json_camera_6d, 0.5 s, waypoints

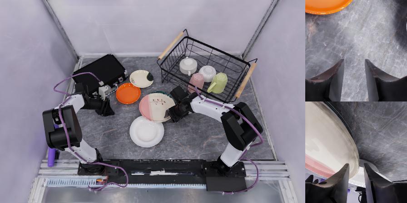R 84 93 991, -24 36 90, 47 86 -22, 25. L -228 53 1021, 69 7 72, 63 42 -65, 31. Camera 969, -3 -49 -87
{"right": {"position": [0.084, 0.093, 0.991], "rotation": [0.851, -0.372, 0.370, 0.468, 0.857, -0.216], "gripper": 0.025}, "left": {"position": [-0.228, 0.053, 1.021], "rotation": [0.344, -0.906, -0.246, 0.632, 0.417, -0.654], "gripper": 0.031}}

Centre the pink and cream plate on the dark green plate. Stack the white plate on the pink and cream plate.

{"right": {"position": [0.084, 0.093, 0.991], "rotation": [0.851, -0.372, 0.370, 0.468, 0.857, -0.215], "gripper": 0.024}, "left": {"position": [-0.172, 0.115, 0.968], "rotation": [0.091, -0.960, 0.263, 0.438, -0.199, -0.877], "gripper": 0.030}}
